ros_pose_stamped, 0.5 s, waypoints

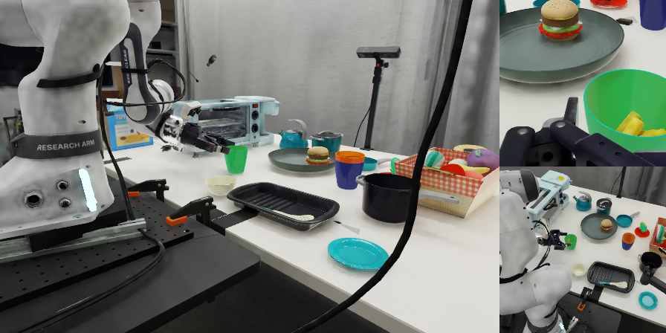R 486 128 78, 62 -73 -29, -76 -65 2, 88. Camera -133 -615 296, 66 70 -28, 73 -68 0
pose: {position: {x: 0.4857, y: 0.1280, z: 0.0776}, orientation: {x: 0.731, y: -0.331, z: 0.539, w: 0.256}}
gripper: {position: 0.0881}

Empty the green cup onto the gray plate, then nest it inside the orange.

pose: {position: {x: 0.4987, y: 0.1134, z: 0.0705}, orientation: {x: 0.734, y: -0.341, z: 0.532, w: 0.248}}
gripper: {position: 0.0884}
